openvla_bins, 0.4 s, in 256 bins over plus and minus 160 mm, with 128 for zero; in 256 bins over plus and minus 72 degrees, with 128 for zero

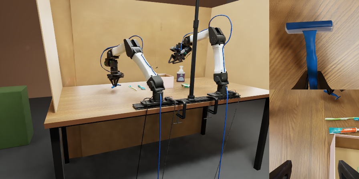R 301 -222 1400, -76 63 -16, -35 -20 91, 61. L -156 -31 1369, 3 98 20, 88 7 -47, 11. Camera 337, 0 -97 -23

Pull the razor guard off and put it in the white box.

119 131 126 128 128 128 164 168 116 126 133 141 120 0
